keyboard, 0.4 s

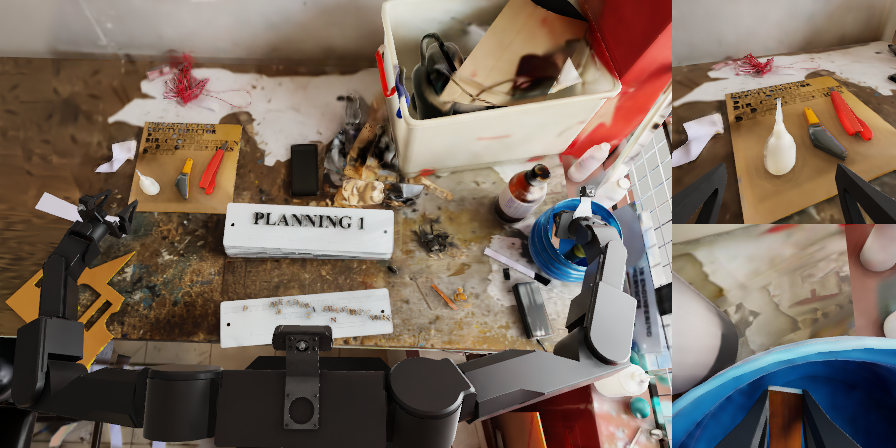R 607 1156 475, -6 79 61, 99 10 -4, 21. L -534 1111 502, 36 25 90, 93 0 -37, 75. Camera 1234, 1 93 37, 100 -1 0

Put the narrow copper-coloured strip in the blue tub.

R> r1 z14
